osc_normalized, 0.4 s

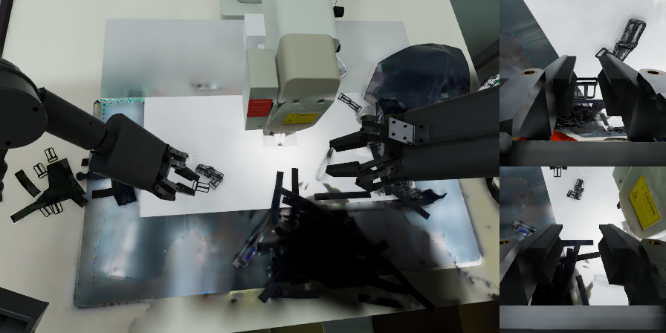R 432 -136 242, 15 52 -84, 96 -29 -1, 32. L 444 118 73, -15 -50 -85, 96 -29 0, 19. Camera 308 54 640, 28 -11 -95, -8 -99 9

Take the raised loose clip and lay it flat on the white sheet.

[0.004, -0.134, 0.080, 0.001, -0.003, -0.001, 0.14, 0.000, 0.000, 0.000, 0.000, 0.000, 0.000, 0.60]
